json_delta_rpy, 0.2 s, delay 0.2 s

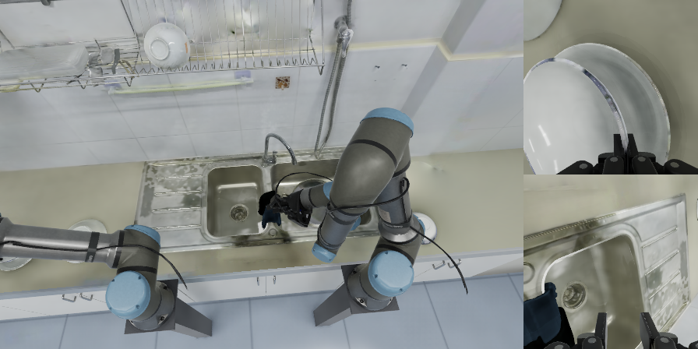R 316 -66 215, 18 68 -71, 18 69 70, 31. L 245 1079 73, 43 -24 -87, -76 42 -49, 5. Camera -175 3 1266, 53 -3 -85, -8 -100 -1

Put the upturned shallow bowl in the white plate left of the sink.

{"left": {"position": {"x": 0.3, "y": -0.6, "z": -2.1}, "rotation": {"roll": 0.1, "pitch": -0.2, "yaw": -0.1}, "grip": 0.22}}
